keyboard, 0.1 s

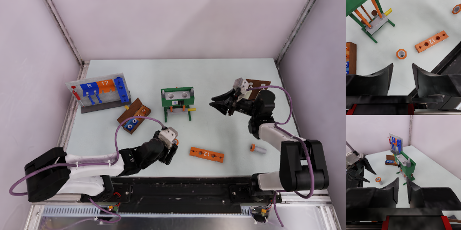R 155 739 503, -91 0 41, 41 0 91, 22. L -29 877 359, 56 52 64, 74 2 -67, 56. Camera 960, -1 86 51, 100 1 0

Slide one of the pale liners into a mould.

R> x1 L> x1
